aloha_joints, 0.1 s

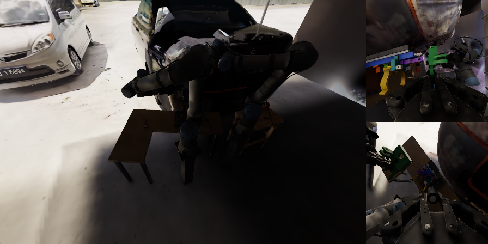R joints -43 -73 -115 -64 99 -344, 367 8 895, 9 33 -94, 53 -81 -23, 33. L joints -41 -92 -114 -143 46 -266, 371 194 888, 6 -99 -14, -21 -15 97, 9. Camera -509 482 1448, 66 -24 -71, -35 -94 0
[-0.714, -1.609, -1.983, -2.496, 0.799, -4.645, 0.10, -0.753, -1.280, -2.010, -1.111, 1.732, -6.005, 0.38]

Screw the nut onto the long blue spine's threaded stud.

[-0.735, -1.588, -1.981, -2.565, 0.773, -4.688, 0.00, -0.753, -1.280, -2.010, -1.111, 1.732, -6.005, 0.00]
